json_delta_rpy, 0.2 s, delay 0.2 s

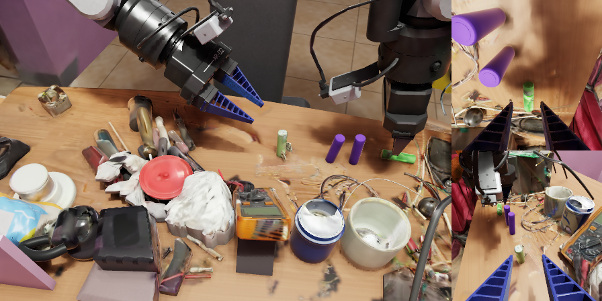R 264 0 104, 31 87 -39, 94 -34 0, 39. L 259 242 44, 3 14 -99, -99 15 0, 38. Camera 674 4 501, -63 -8 -78, -11 99 -1

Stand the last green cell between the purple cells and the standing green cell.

{"right": {"grip": 0.39}, "left": {"position": {"x": -0.4, "y": 0.0, "z": -5.0}, "grip": 0.38}}
